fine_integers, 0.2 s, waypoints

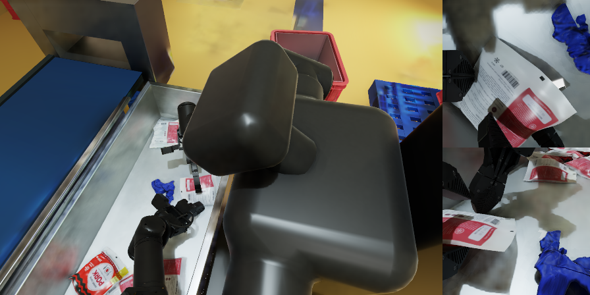R 255 -207 50, -35 70 -62, 28 -56 -78, 62. L 225 -138 25, -27 -50 -82, -38 -73 57, 0. Camera 50 188 995, 14 -55 -82, -97 -25 0
25507,-20669,5012,-21953,-5206,2519,6205,22471,-13847,2481,24780,-6010,-1948,0

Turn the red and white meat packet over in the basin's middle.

25283,-20102,5384,-21881,-5197,2502,6033,22646,-13802,2322,24873,-5961,-1855,0
